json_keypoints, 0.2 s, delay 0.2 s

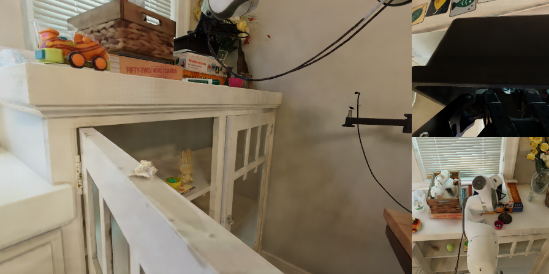R 832 -364 141, 56 -45 -70, 55 83 -9, 26. Camera 383 491 -33, 40 -89 -19, -91 -42 5
{"arm": {"points": [765.4, -310.1, 224.9, 819.5, -383.0, 143.1, 844.9, -344.9, 138.9]}}

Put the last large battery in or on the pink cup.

{"arm": {"points": [763.9, -305.7, 224.0, 819.4, -377.5, 142.2, 845.5, -339.1, 139.3]}}
